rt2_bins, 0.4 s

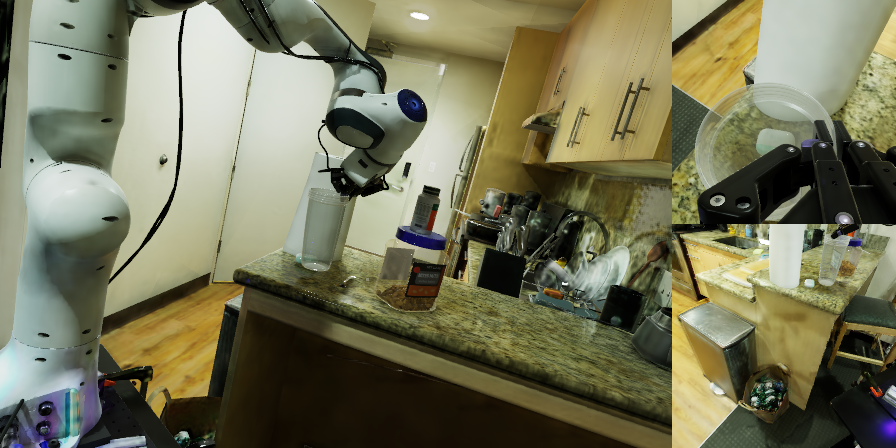R 610 69 204, 39 66 -65, 88 -48 3, 8. Camera -200 -668 344, 72 67 -19, 69 -69 22

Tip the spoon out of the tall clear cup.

0 128 128 128 128 128 128 255
